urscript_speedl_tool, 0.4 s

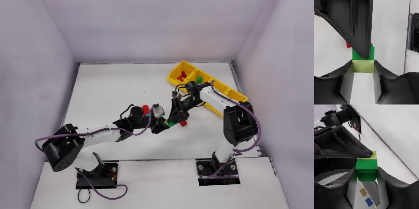R 71 791 378, -80 54 -28, 55 84 5, 31. L 48 798 366, 94 26 24, 27 -12 -95, 31. Camera 947, 0 86 51, 100 0 0

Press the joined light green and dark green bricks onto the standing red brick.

speedl(in_tool([0.000, 0.000, 0.000, 0.00, 0.00, 0.00]), a=5) # right
rq_move(255) # right
speedl(in_tool([0.000, 0.000, 0.000, 0.00, 0.00, 0.00]), a=5) # left
rq_move(115) # left
